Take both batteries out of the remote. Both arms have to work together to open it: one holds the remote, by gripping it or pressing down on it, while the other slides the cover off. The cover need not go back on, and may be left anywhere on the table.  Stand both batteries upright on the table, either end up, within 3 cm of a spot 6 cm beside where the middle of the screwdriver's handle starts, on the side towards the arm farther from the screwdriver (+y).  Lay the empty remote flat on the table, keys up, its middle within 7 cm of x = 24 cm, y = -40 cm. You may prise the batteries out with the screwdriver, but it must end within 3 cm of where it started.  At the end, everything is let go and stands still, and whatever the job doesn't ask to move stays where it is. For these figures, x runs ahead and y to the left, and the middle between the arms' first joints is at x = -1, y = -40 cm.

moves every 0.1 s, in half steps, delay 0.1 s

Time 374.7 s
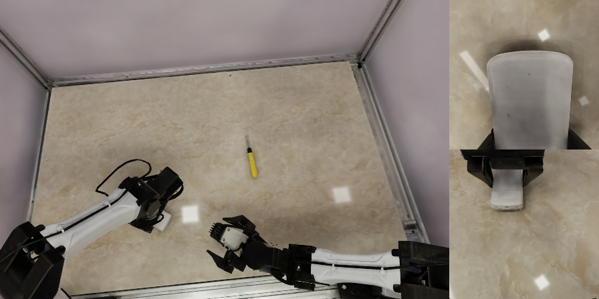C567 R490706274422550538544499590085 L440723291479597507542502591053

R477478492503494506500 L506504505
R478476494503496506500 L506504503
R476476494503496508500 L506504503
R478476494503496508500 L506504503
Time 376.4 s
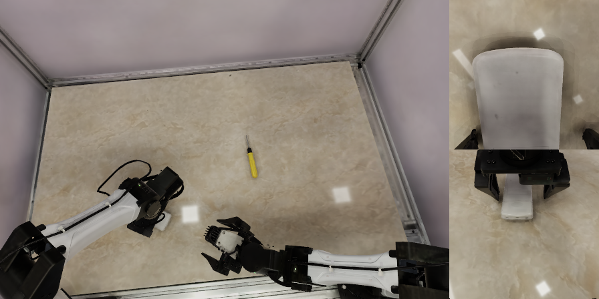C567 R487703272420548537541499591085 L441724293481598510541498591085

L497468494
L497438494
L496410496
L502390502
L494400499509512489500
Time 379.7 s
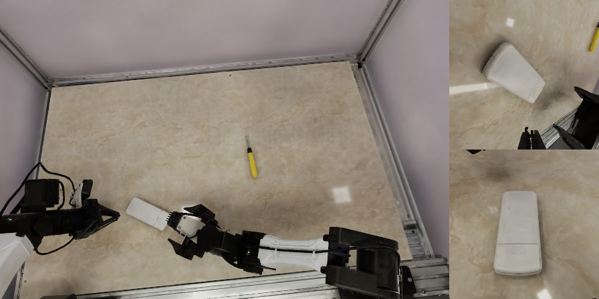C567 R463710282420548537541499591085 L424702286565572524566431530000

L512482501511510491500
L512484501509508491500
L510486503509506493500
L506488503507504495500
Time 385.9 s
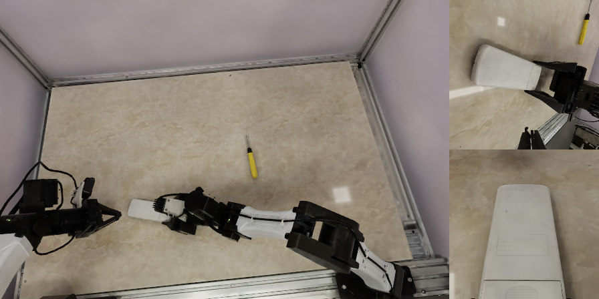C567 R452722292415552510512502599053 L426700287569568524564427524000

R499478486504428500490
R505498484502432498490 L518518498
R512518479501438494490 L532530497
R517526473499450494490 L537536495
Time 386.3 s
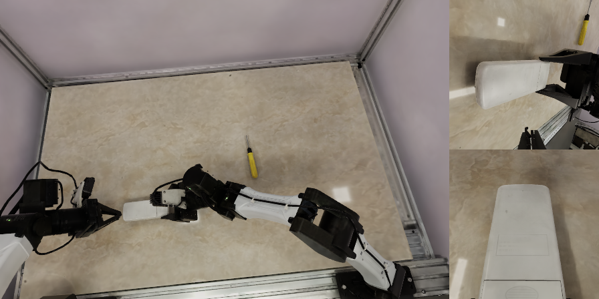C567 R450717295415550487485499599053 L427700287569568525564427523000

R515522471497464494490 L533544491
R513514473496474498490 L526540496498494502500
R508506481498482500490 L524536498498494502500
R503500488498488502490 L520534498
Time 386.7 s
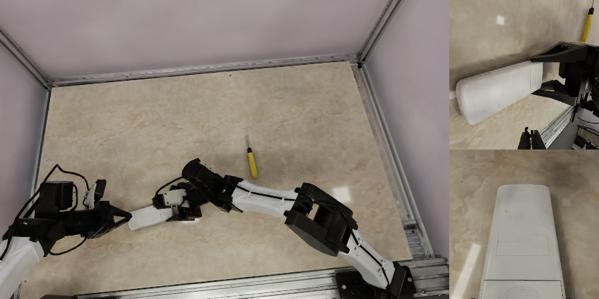C567 R452722293419553475472501596053 L432704286569568524564427522000

R503500492500490502490 L514530499
R503500494498492502490 L510532497
R503504494498492502490 L507528495
R503508494498492502490 L505526492
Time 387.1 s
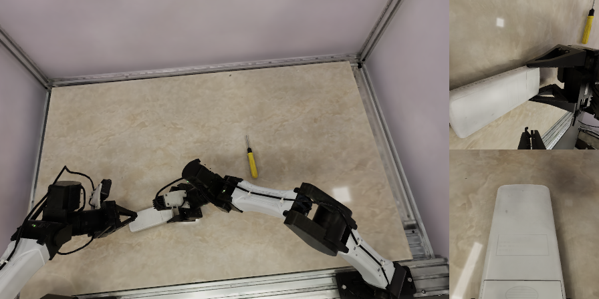C567 R452722292419553474470501595053 L435706287569568525564427522000

R503514494498492502490 L501524490
R503514494500492502490 L499522488
R503512494500494500490 L499524486
R505512494498494500490 L499524486
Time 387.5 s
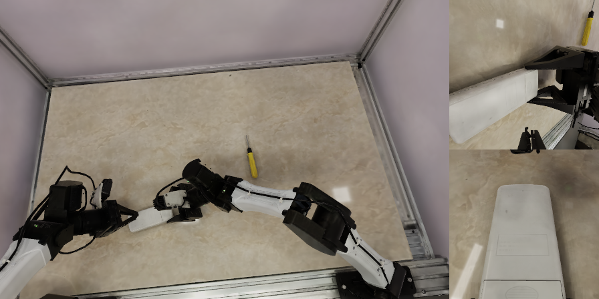C567 R452723292419552473469501595053 L435706288569568526564426522000

R505512494498494498490 L499520488
R505512494498494498490 L501512494
R505512492498494498490
R505510492498494498490
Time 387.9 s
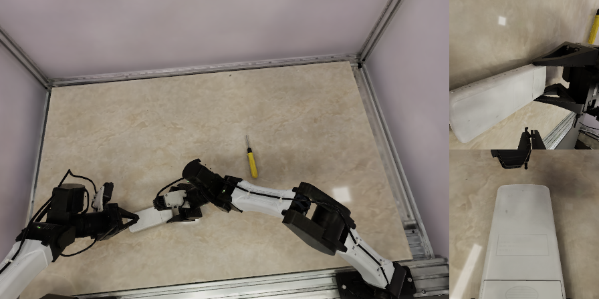C567 R452723292419551473469500595053 L435709286568569524564427525000

R507510493
R507510495
R505508494
R505508494
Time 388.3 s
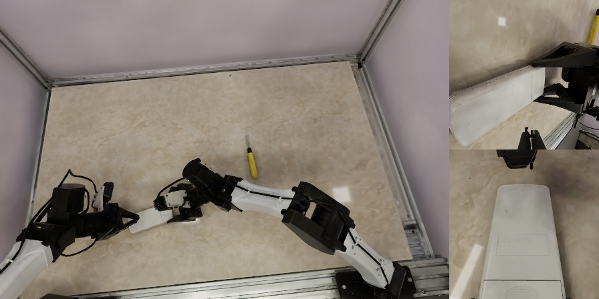C567 R452723292419551472467499594053 L435709286568569525564427524000

R505508494
R504508496
R504508496
R504508498
R504508498
R504508498
R504508498
R504508498
R504508500
R504508500 L523510508
R504508500 L546520518
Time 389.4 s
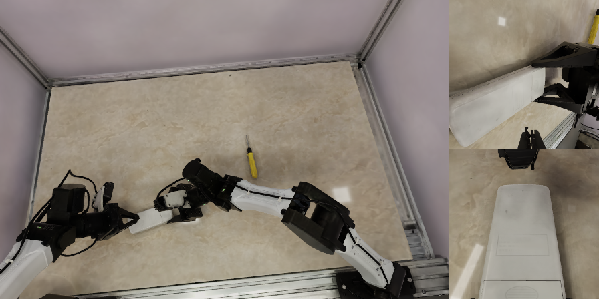C567 R452723292419551471466500594053 L436709286568569525564427524000

R504506498 L564528528500498502500
R504506498 L561524538504494502500
R504506498 L548514543508490501500
R502506500 L536508544510488499500
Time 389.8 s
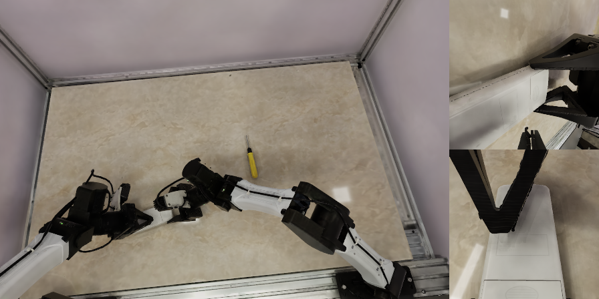C567 R452723292419551471466500594053 L445715286568571519567430525000

R502504500 L528504541510490499500
R502504500 L523504536508492499500
R502504500 L515506530508494499500
R502504500 L510504527508494497500
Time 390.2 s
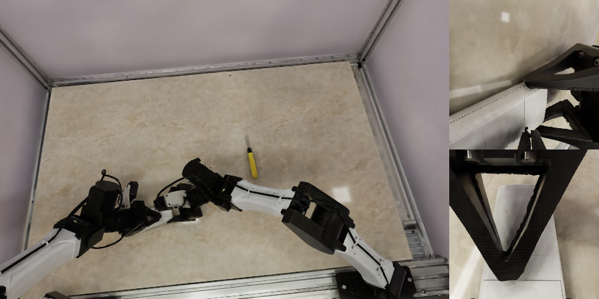C567 R452723292419551471466500594053 L449718289566572521567430527000

R502504500 L508500525508496497500
R502504500 L506504519508496497500
R502504498 L507508515506498499500
R502504498 L505510511
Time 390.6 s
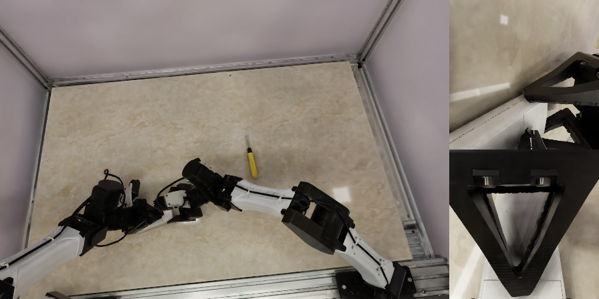C567 R452723292419551471466500594053 L450719291567570524565429526000

R502504498 L501510508
R502504500 L500510504
R502504500 L496510500
R502504500 L496510500
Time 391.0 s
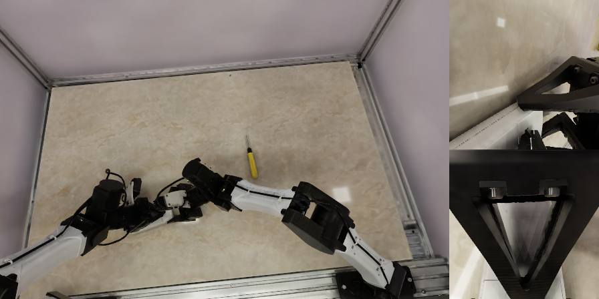C567 R452723292419551471466500594053 L451719292568569525565428524000

R502504500 L496510498
L496510498
L494510497
L494510497
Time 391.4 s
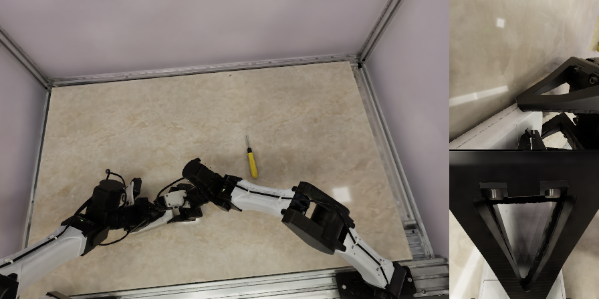C567 R452723292419551471466500594053 L451719292568569526564427524000

L494510497
L494508497
L496508498
L496508498
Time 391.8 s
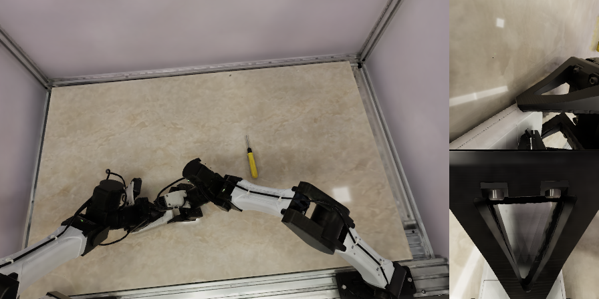C567 R452723292419551471466500594053 L451720293568569526564427524000

L496508496
L496506498
L494506495
L494506495
L494506495
L494506495
L494506497
L493520489491498507500
L490534481485498511500
R498500500 L490540479483500512500
R496500498 L490544475481500514500
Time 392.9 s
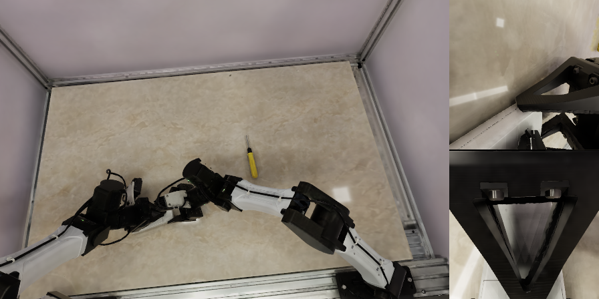C567 R452724292419551471466500594053 L451720293568568525564427524000

R494498497 L494540477483502512500
R490498499 L500534482485502511500
R490498497 L505530484487502511500
R488496497 L507528487487502509500
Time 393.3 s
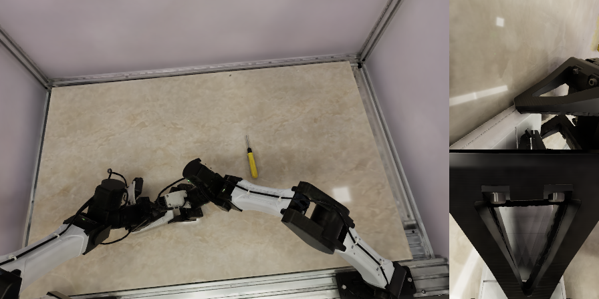C567 R452724292419551471466500594053 L452720293568569525564427524000

R486496497 L511524489489500507500
R486496497 L511522491491498505500
R486496497 L509522491492496501500
R486496497 L509520493494496499500
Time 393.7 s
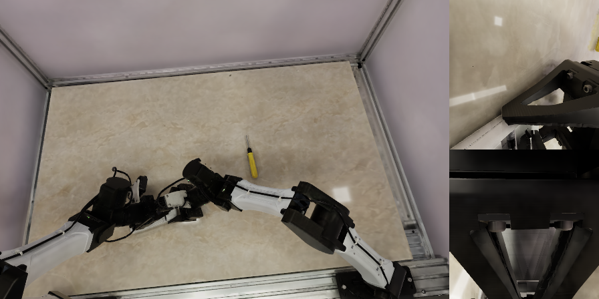C567 R452724292419552471466500594053 L455720294569568525564426523000

R486496497 L507520493494496499500
R486496497 L507516493496496496500
R486496495 L509514493497498492500
R488498495 L507514493497498492500
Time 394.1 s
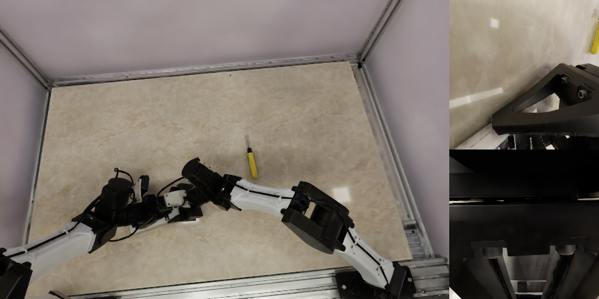C567 R452724292420552471466501594053 L456720295571565527561424523000

R488498495 L509510495499500490500
R490498495 L511506495499500488500
R494500495 L509502495501500488500
R496500496 L509502493499502490500
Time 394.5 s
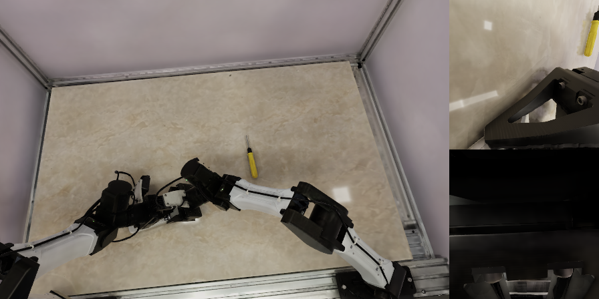C567 R451724292420552471467502594053 L458721296574561529557421522000

R496500498 L507500493497502494500
L505500490496504496500
L505500490496504496500
L505498490496504496500
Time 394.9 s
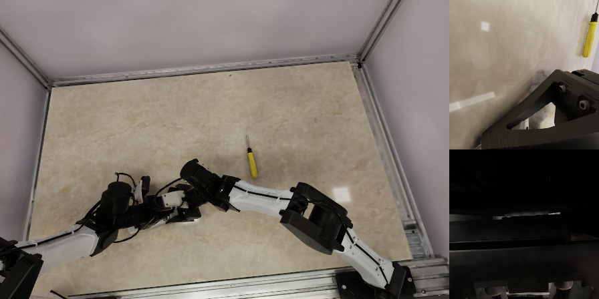C567 R451724292419552471467501594053 L458722296574560530555420522000

L503498492
L503498492
L503498492
L503498492
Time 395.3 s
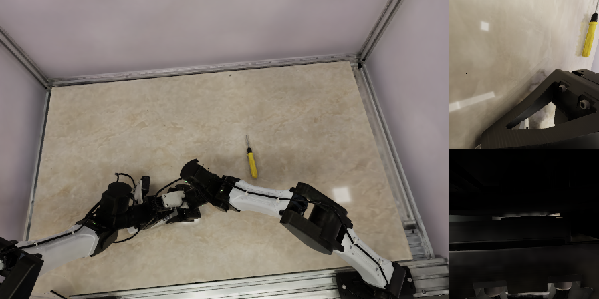C567 R451724292419552471467501594053 L458722296575559530555420522000

L503498494
L502498496
hold
hold
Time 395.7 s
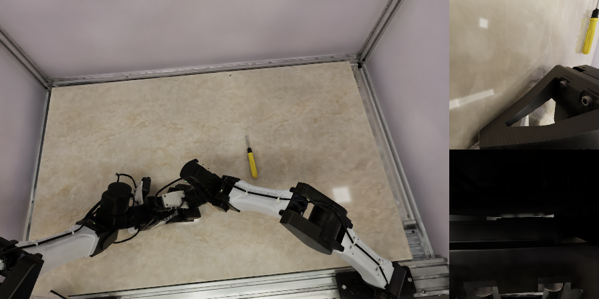C567 R451724292419552471467501594053 L458722295575559528555419522000

hold
L480476496505500494500
L461454490507500489500
L438444480515504491500
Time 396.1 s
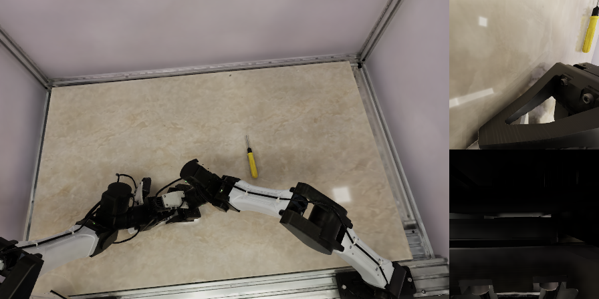C567 R451724292419552471467501594053 L458721294576558527554419523000

L421440481524508496500
L425438485534516499500
L431434490542524500540
L429438485546528502540
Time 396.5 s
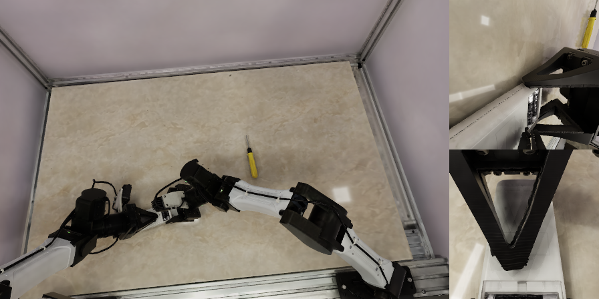C567 R451724292419552471467501594053 L444718288576559528554419524004

L435448482544530504540
L438458478542530506540
L445462483540530506540
L447468489537524508527
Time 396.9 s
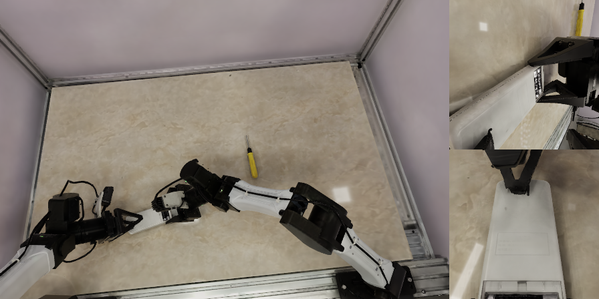C567 R451724292419552471466500594053 L434713285578555529555417509069

L456486494527516513507
L464486497525516512500
L469478507529516511500
L466472519533514509500
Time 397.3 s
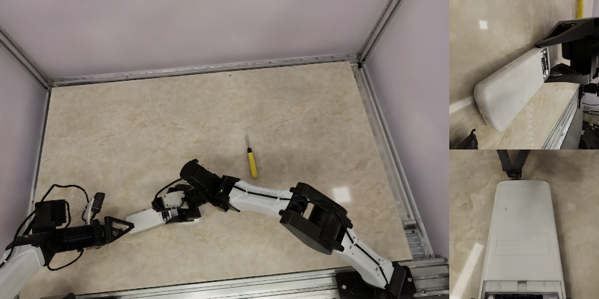C567 R451724292419552471466500594053 L427713279579557525558418504085

L467468527535512507500
L473468528534512505500
L475468530534510505500
L477466530532510505500
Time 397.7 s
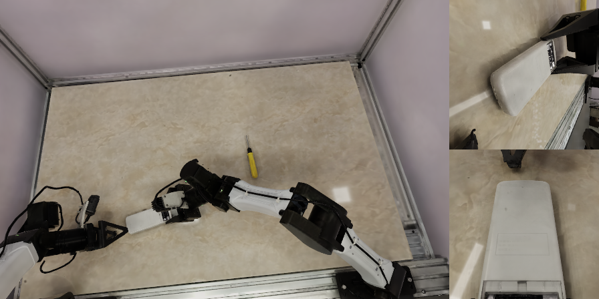C567 R451724292419552471466500594053 L423714277578558524560420499085

L477466530532508505500
L479466534532508503500
L483468535565532516500
L487470537600558527500
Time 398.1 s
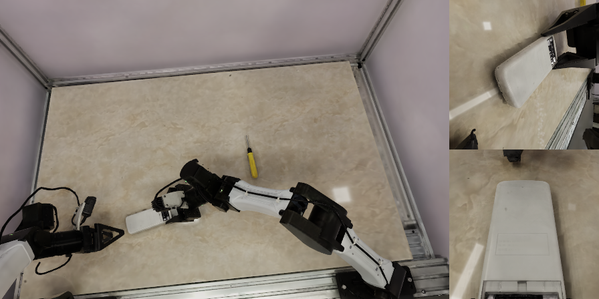C567 R451724292419552471467500594053 L421713276578558523561421495085

L490470539629580536500
L488470541647590542500
L488470543655596545500
L488470543659598545500
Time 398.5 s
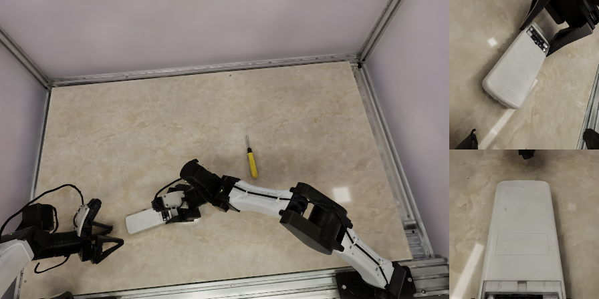C567 R451724292419552471467500594053 L421713275578558522559442443085

L490470543623574534500
L490470541588548522500
L490468541557524513500
L490468541541512508500
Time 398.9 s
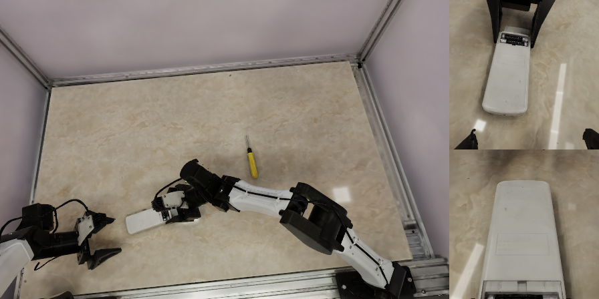C567 R451724292419552471467500594053 L421713275578558522538483409085

L490468541534506505500
L490468541530504503500
L490470539526502502500
L493478529520500500500
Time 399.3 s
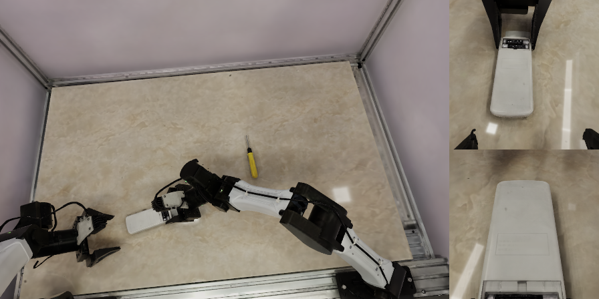C567 R451724292419552471467500594053 L420712278578558524534492406085

L497488516512500499500
L499496506
hold
hold
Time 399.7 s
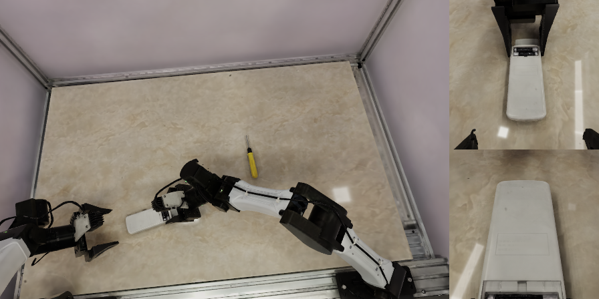C567 R451724292419552471467500594053 L420709281578556528534499406085

hold
hold
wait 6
R500500498500500500532
R500498498500500500532
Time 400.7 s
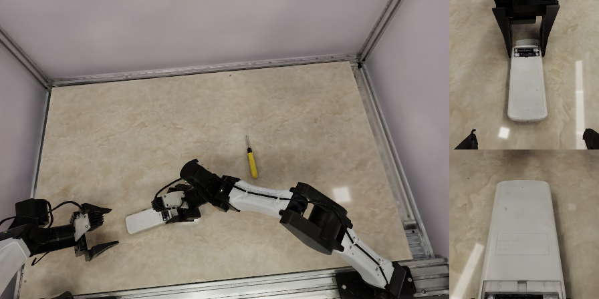C567 R451724291420552471467501594056 L420709281578556528534500406085

R500498500500500500526
R497498508
R497498508
R497498508
R497498506
R501468508
R507438509
R507440509
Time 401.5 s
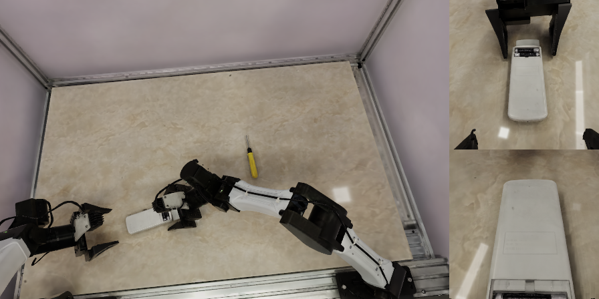C567 R451724290420552469465503594083 L420709281578556528534499406085

R509412509
R509388509503500506500
R525386514501514512460
R536386523500528518460
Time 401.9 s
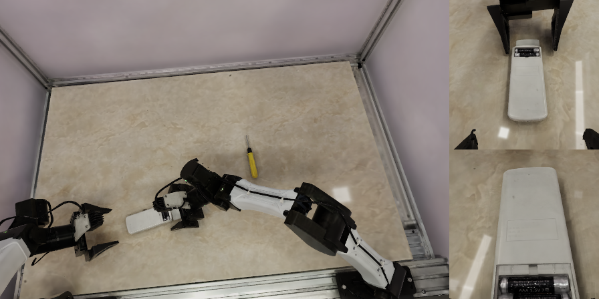C567 R455724290424558470469507595077 L420709281578556528534499406085

R543388530500540524463 L515518507
R534388541503546532488 L533532515
R525386551507548537493 L548546523500502500500
R523386554508550539500 L554550529502504502500
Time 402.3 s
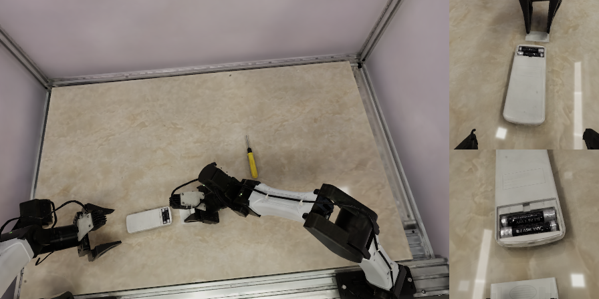C567 R468723291424562482488514598034 L422712281579555526534497406085

R523384556508552539500 L537542538506500505500
R521382558508554541500 L523534538507496507500
R523382558510554541500 L511526535509494507500
R523382558510554541500 L506524527509496507500
